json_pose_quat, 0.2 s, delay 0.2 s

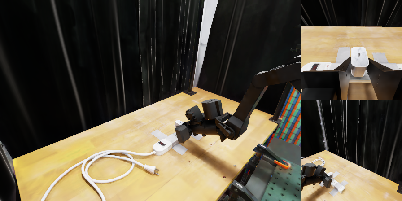R 511 -14 75, 89 1 -45, 1 -100 1, 22. Camera 150 508 513, 65 -61 -45, -67 -74 3
{"arm": {"position": [0.511, -0.014, 0.075], "rotation": [0.001, -0.852, -0.006, -0.523], "gripper": 0.022}}

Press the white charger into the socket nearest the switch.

{"arm": {"position": [0.509, -0.014, 0.059], "rotation": [0.000, -0.853, -0.006, -0.523], "gripper": 0.011}}
